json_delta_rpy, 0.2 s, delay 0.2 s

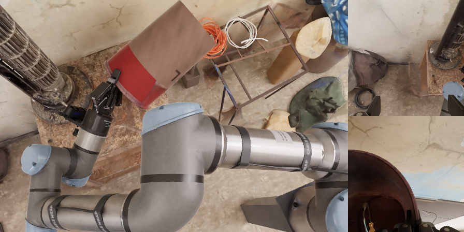R 545 4 200, 66 -69 30, -3 38 93, 7. L 370 424 511, 47 1 -88, 0 -100 -1, 88. Camera 166 -10 1050, 24 -10 -97, -38 -93 0

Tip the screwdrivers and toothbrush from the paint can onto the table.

{"right": {"position": {"x": -1.3, "y": 0.2, "z": -2.1}, "rotation": {"roll": -2.3, "pitch": -0.8, "yaw": 0.0}, "grip": 0.00}}
